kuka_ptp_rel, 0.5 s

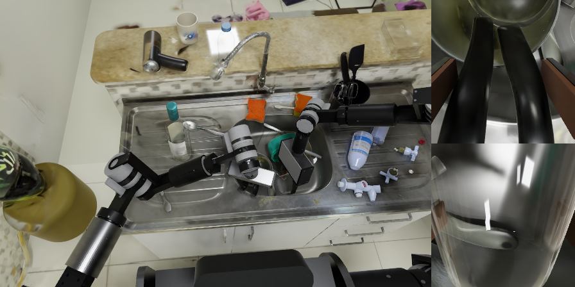R joints 16 83 -37 -81 129 65 130, 397 -229 71, -25 4 -97, -94 -26 23, 70. L joints 3 115 148 67 -57 -109 122, 399 -93 134, 27 -15 -95, -38 -92 3, 54. Camera 5 46 1108, 49 -2 -87, -7 -100 -2

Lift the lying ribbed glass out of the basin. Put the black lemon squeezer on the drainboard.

R: PTP_REL {A1 11.11, A2 -1.06, A3 6.20, A4 -7.97, A5 -6.25, A6 1.83, A7 -16.45}
R: GRIP(28.3)
L: PTP_REL {A1 4.60, A2 -14.58, A3 -11.71, A4 24.44, A5 -8.95, A6 -4.12, A7 -10.39}
L: GRIP(12.8)
